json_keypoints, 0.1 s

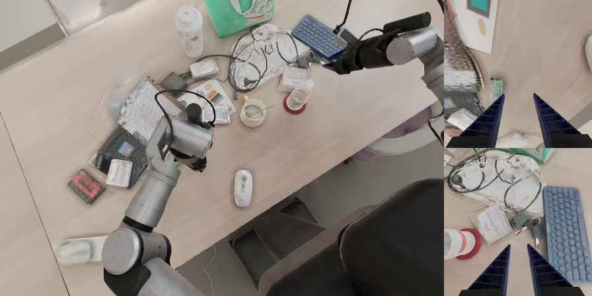R 441 -445 99, 53 22 -82, 39 -92 1, 31. L 393 150 88, -3 7 -100, -93 -37 0, 54. Camera 248 114 928, 15 -10 -98, -53 -85 0
{"right": {"points": [376.9, -470.8, 197.3, 430.7, -421.2, 98.8, 450.5, -468.6, 99.2]}, "left": {"points": [396.8, 141.3, 207.4, 358.8, 136.6, 87.9, 427.1, 164.0, 87.7]}}

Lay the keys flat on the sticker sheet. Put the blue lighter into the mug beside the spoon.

{"right": {"points": [387.7, -480.5, 185.6, 442.4, -432.4, 86.9, 460.6, -479.8, 86.9]}, "left": {"points": [415.9, 150.3, 204.8, 376.8, 151.4, 85.7, 445.6, 175.4, 85.6]}}
